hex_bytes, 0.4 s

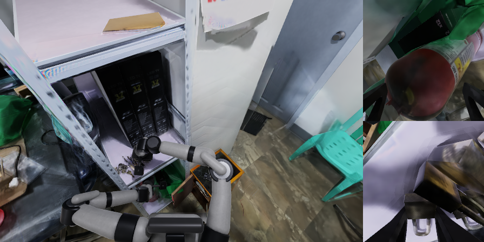R -199 809 429, 2 98 22, -100 0 9, 31. L -213 1056 392, -2 82 58, -3 57 -82, 89. Camera 1579, -1 76 64, 100 2 0

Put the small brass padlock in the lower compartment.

7A77E66B7816802813E57800800800800800800029
